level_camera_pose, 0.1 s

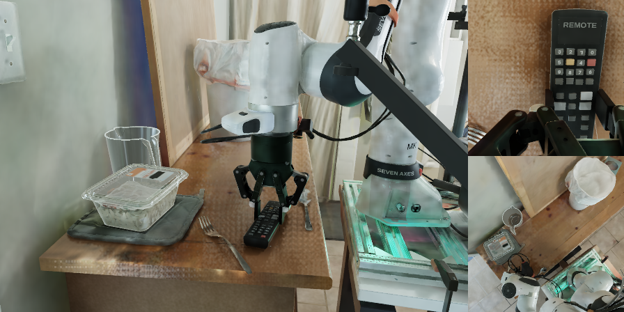R 68 332 695, 0 100 2, 94 1 -34, 42. Camera 356, 0 29 96, 100 0 0
R517583424500600502594501466042

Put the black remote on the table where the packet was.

R517579423500600500594500465002
